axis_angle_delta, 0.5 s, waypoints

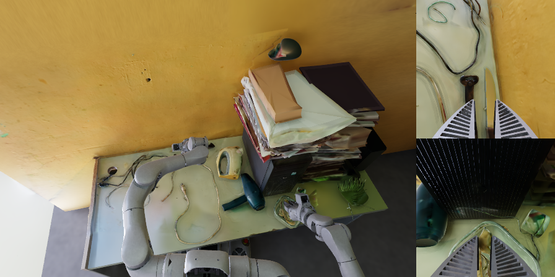R 377 -406 112, 58 13 -80, 20 -98 -1, 19. L 685 179 117, 42 33 -85, 87 11 47, 31. Camera -102 -7 1374, 57 2 -82, 4 -100 0

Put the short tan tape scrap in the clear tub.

right position: 0.1 0.1 -4.3; rotation: 0.27 -0.72 -0.63 0.2; gripper: 0.0
left position: 0.0 0.0 0.0; rotation: -0.20 0.98 -0.05 0.1; gripper: 3.2
